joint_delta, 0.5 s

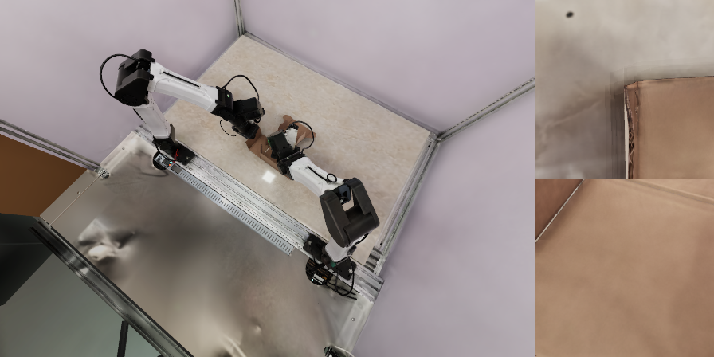R joints 63 109 65 -11 24 39, 267 -23 61, 60 29 -75, 32 -94 -11, 0. L joints -49 97 58 -33 -2 -47, 239 130 49, 23 -22 -95, -6 -98 21, 1. Camera -81 -171 819, 24 17 -96, 57 -82 0

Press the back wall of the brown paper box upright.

R500517515500500500500 L500500500500500500499
